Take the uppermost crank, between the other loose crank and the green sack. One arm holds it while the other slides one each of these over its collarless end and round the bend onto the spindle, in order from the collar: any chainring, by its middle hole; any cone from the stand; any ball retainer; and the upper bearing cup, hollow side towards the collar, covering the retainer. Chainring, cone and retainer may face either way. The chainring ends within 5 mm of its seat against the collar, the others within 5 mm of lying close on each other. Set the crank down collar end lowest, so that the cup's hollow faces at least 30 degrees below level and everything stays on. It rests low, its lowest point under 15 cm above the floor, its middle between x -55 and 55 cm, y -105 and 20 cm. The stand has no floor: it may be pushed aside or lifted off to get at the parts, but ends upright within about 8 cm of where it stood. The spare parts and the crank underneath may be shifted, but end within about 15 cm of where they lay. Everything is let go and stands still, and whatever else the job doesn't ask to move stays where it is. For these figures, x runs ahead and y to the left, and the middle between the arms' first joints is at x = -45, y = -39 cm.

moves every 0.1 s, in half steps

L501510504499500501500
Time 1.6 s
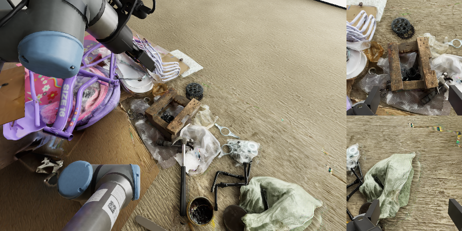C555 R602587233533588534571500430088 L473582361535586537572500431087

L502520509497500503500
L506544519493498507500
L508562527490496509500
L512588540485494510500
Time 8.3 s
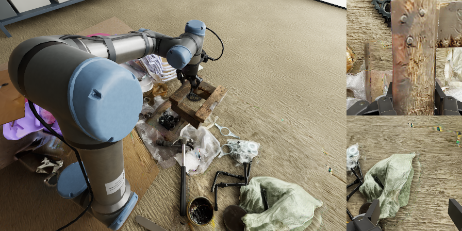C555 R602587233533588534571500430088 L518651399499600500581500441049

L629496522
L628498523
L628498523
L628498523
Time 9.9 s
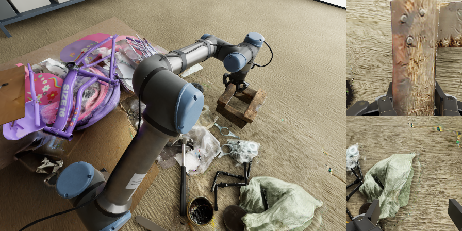C555 R602587233533588534571500430088 L578668409499600500581501441049

L504544502
L501528501
L501520501
L501514499
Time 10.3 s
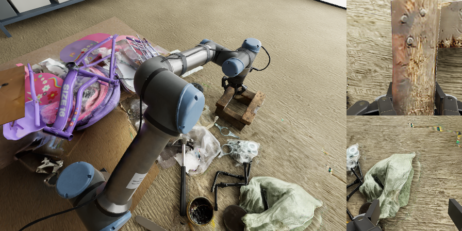C555 R602587233533588534571500430088 L578673410499600500581501441049

L501510499
L503506500
L503504500
L503504500500502500522
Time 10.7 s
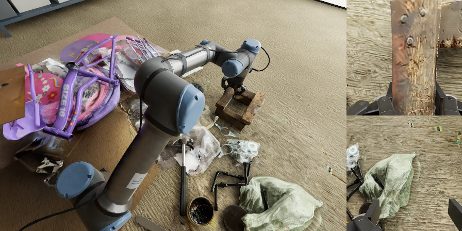C555 R602587233533588534571500430088 L578673410499600500581501441049

L501504499500502500522
L501504499500502500522
L501502499500500500519
L503500500500500500506
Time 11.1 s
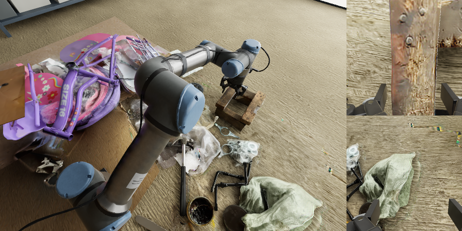C555 R602587233533588534571500430088 L578674409499600500581501441071

hold
hold
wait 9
L500490500
L500480500
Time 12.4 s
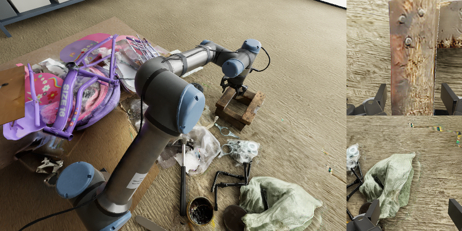C555 R602587233533588534571500430088 L578673409499600500581501441071

L499456499
L500434497
L498422480501506499460
L498422462501512499460
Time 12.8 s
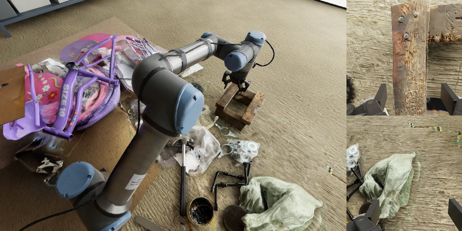C555 R602587233533588534571500430088 L578663407499600500579501439064

L492438424500522500460
L489454400500526500475
L486476370500534500490
L485486358501538499500
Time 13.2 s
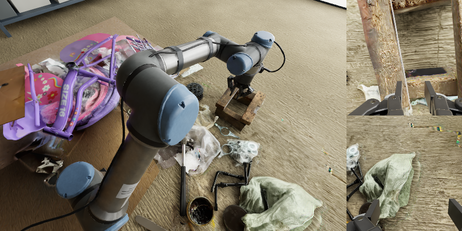C555 R602587233533588534571500430088 L576656388499600500567501426031

L483496349500542500500
L483496349500542500500
L483496349500542500500
L483496346500542497500
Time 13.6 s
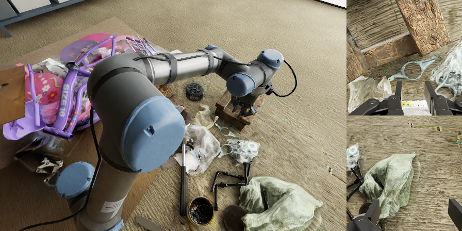C555 R602587233533588534571500430088 L573656360499600500545500411031

L482496347500542497500
L483496349500542500500
L483498349500542500500
L483500349500540500500
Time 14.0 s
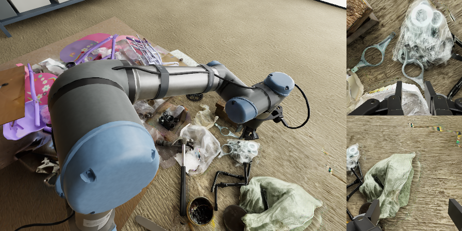C555 R602587233533588534571500430088 L570656332499600500520500402031

L484510353500534500500
L485518358500528500500
L486534367501518499500
L484542374501512499500
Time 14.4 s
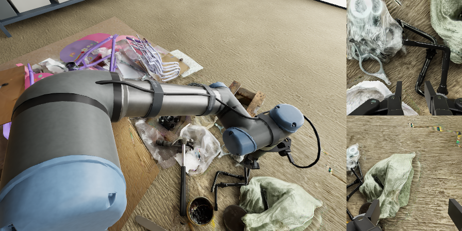C555 R602587233533588534571500430088 L567660306500600500504500400031

L486546394
L488542411
L493530442
L495522459
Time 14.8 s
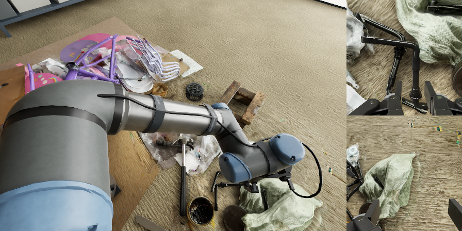C555 R602587233533588534571500430088 L566667291500600500502500400031

L497510484
L497506494
hold
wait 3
L496510501503500500500
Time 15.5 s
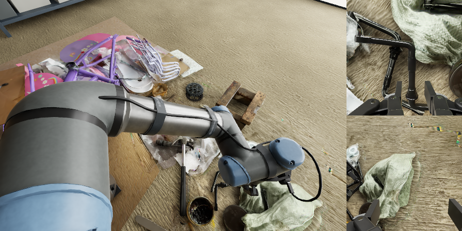C555 R602587233533588534571500430088 L565668290500600501502501400031

L493520498504500499500
L485546495510500499500
L481564493514500498500
L479574495516500499500
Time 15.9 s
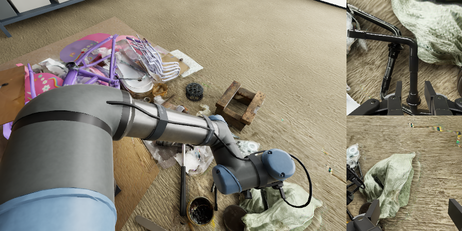C555 R602587233533588534571500430088 L563677289501600507502507400031

L482570498513500499500
L490556501507500499500
L496542501
L500522500
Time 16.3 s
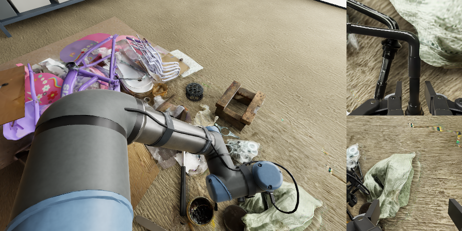C555 R602587233533588534571500430088 L561686289501599512503512401031

L500512500
L500504500
hold
L500500500500500500468
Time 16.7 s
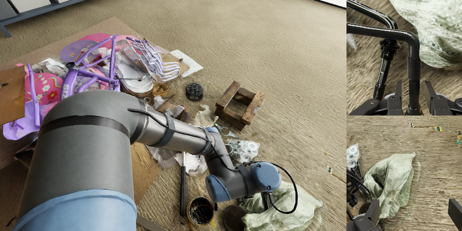C555 R602587233533588534571500430088 L561687289501599512503512401031

L500500500500500500468
L500500500500500500468
L500500500500500500483
L500500500500500500485
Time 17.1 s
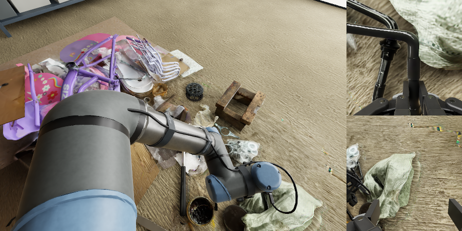C555 R602587233533588534571500430088 L561687289501599512503512401015

L500500500500500500485
L500500500500500500485
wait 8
R501502507500496494460 L500492500
R503506516501494489460 L500484500
R508512536500486473460 L500464500
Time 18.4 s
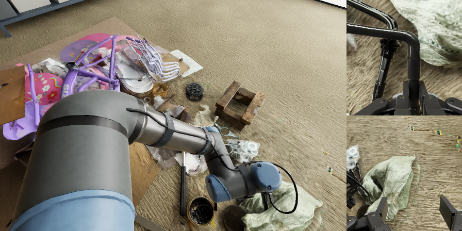C555 R602588235536586535573497432062 L560686289501599512502512401015

R510516550499482463461 L503446500
R512522570500472449476 L503424503
R515524580499468442487 L503414506500498494490
R515526589498464435500 L501402513502498482490
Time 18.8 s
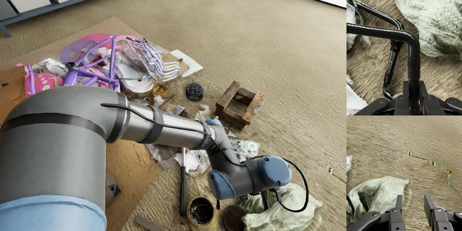C555 R605592248555571543579472446031 L561673290503599512503512401015

R516526590498466435500 L496400520504496472490
R513528590500466433500 L491396532505496458490
R515530591500464433500 L489396539506496449490
R509530588498464435500 L486394547506496438490
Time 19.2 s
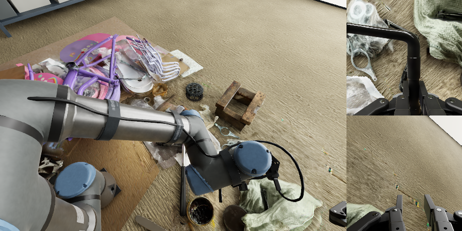C555 R607596265569544557570439463031 L559655296529595515509513401015

R504530582496466439500 L484394549508494434490
R498522552498478459500 L490430533505496458490
R480528547498478456500 L490430531505496458490
R465532548500474452500 L489418536506496452490
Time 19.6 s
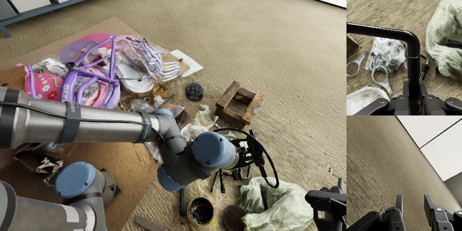C555 R606601276569523569554420473031 L556641303556581520516513402015

R466534543498478456500 L488428532504496456490
R448536535498476456500 L491428532505496458490
R427542536499474450500 L489420536507496451490
R437540529497478457500 L487430533505496458490
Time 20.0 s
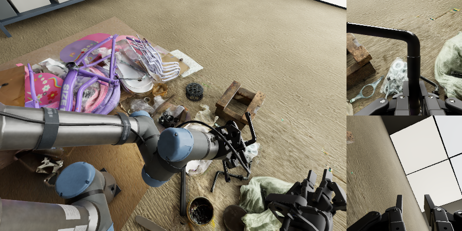C555 R596608283561503579530407481031 L554627309577559525523511403015

R433536527499478460500 L487430530505496458490
R420536528501476459500 L487418536506496449490
R395546535498470456500 L480392550508494434490
R398536530499474466500 L479396548507494435490
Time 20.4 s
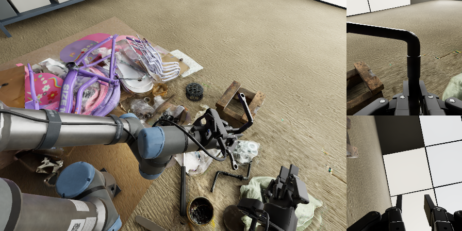C555 R581614288547490588509402484031 L551611316591530529528506404015

R404524524500478482500 L482410540506496447490
R405516520499482490500 L485424535506496452490
R411510518500486497500 L492448524505498469490
R411508518499486499500 L493464517501498477490
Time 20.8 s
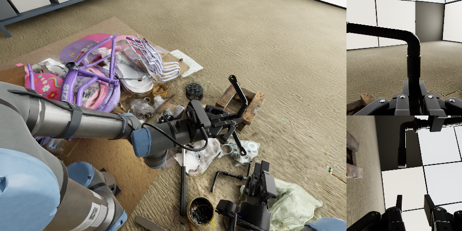C555 R563617292536487593504401484031 L549599322595503532532501405015

R423508515500488500500 L497482508502500490490
R434506513500488500500 L498490504
R456504507500492500500 L500496500
R468502507 L501496499
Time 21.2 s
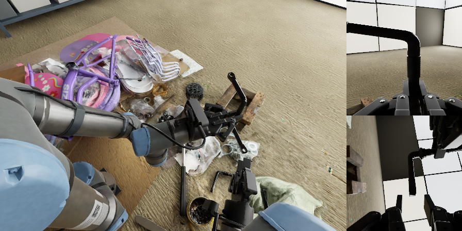C555 R552618295529487595505401485031 L548598323595500532532500405015

R486502502 L501496499
R494500503 L501496499
hold
hold
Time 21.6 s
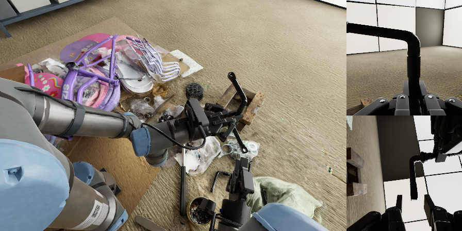C555 R551618295529487595505401485031 L549597323595500532532500405015

hold
hold
R503498503 L500500500500498500490
R504498507
R510496518 L499500501500494500490
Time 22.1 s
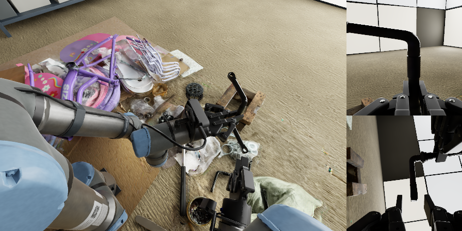C555 R551618296529487595505401485031 L549597323595500533533500405015

R513494526503498500500 L499500501500492500490
R515490532 L500500500500492500490
R512492535
R512494535
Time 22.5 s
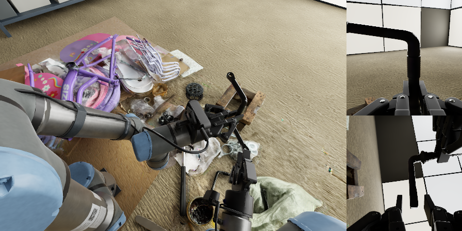C555 R554617302528486595505401484031 L549597323593500536536500407015

R511496533
R509496525
R505498517
R502498509
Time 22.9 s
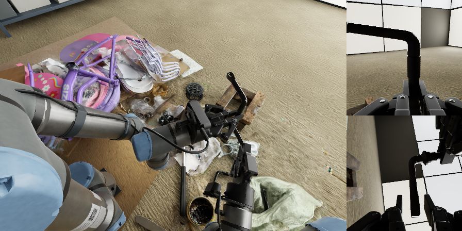C555 R555616306528486595505401484031 L549597323593500536536500407015

R501500504
R500500500499500501470
R500500500500500500470
R500500500500500500472
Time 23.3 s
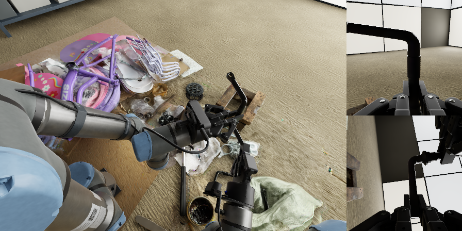C555 R555616306528486595505401484013 L549597323593500536536500407015

R500500500500500500488
R500500500499500501488
R500500500500500500488
hold
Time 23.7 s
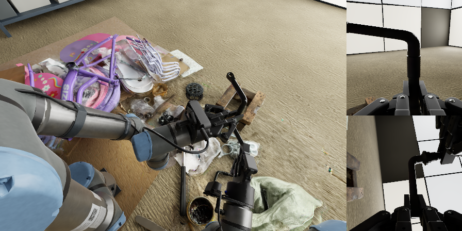C555 R555616306528486595505401484013 L549597323593500536536500407015

hold
hold
hold
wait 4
L500500500500500500521
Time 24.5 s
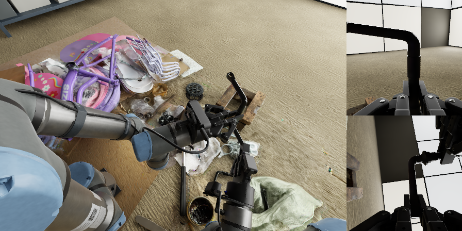C555 R555616306528486595505401484013 L549597323593500536536500407015

L500500500500500500521
L500500500500500500521
L500500500500500500514
hold
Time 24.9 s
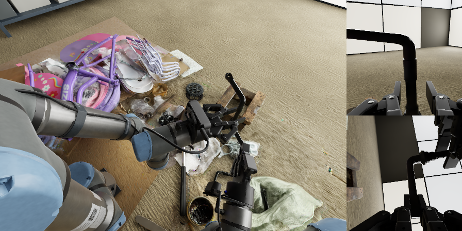C555 R555616306528486595505401484013 L549597323593500536536500407035

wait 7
L492500497
L485500495
L465500488
L454500485
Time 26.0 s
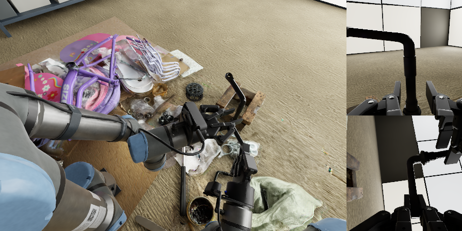C555 R555616306528486595505401484013 L545597322593500536536500407035

L444500480
L446498479
L458498483
L472500490
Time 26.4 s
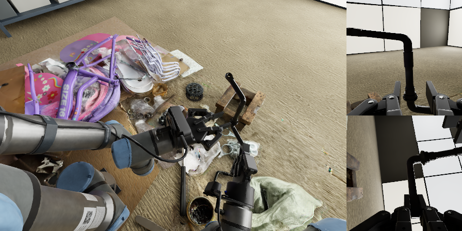C555 R555616306528486595505401484013 L536597318593500536536500407035

L487502498
L493500498
hold
hold
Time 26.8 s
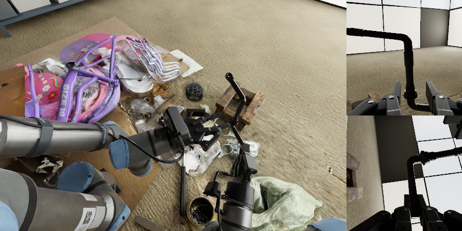C555 R555616306528486595505401484013 L535597318593500536536500407035

hold
hold
L495504512497498505486
L489508523494494508486
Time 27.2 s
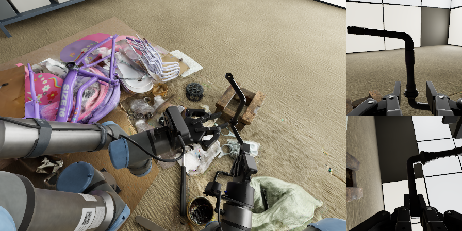C555 R555616306528486595505401484013 L535598319593502537537500407029

L477514553491490516486
L468522572486486523500
L455528602482482534500
L447532617478478541500
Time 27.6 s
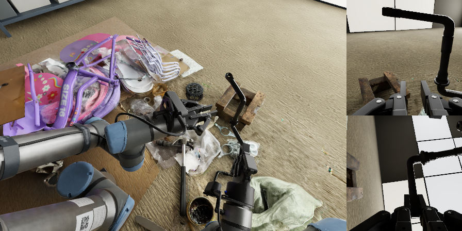C555 R555616306528486595505401484013 L528602333587522544546498411021

L443536631475476544500
L441538633474474542500
L454548632470470538500
L464554628468466534500
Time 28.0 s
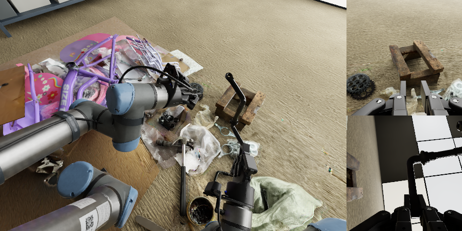C555 R555616306528486595505401484013 L519610357569551551561496421021

L489572623463460528500
L502580616461454522500
L519592612455448516500
L525596609454446512500
